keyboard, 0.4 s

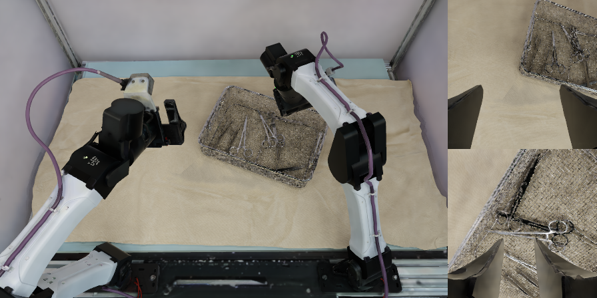R 176 812 629, 35 88 33, 25 25 -94, 33. L -145 662 468, 24 44 87, 96 -22 -16, 83. Camera 934, -1 86 52, 100 1 0

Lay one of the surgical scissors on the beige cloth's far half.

R> a1 f7 w9 k1 e4 j2 x5
